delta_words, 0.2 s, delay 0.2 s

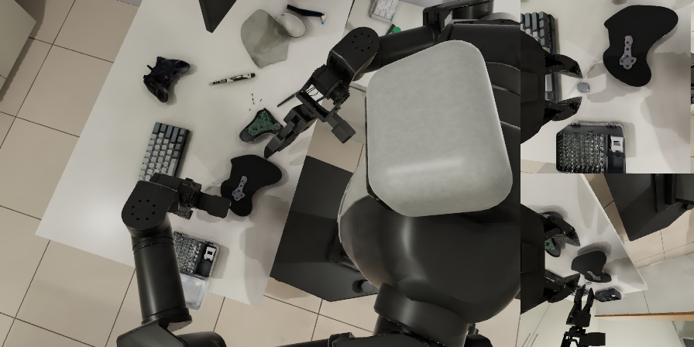R 35 868 238, -52 70 -48, -52 -71 -48, 69. L -196 913 101, 0 100 0, -30 0 -95, 46. Camera 940, 0 98 20, 100 0 0

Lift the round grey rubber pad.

R right 0 tipaway 0 open 1 L left 1 down 5 away 1 tipaway 0 open 1
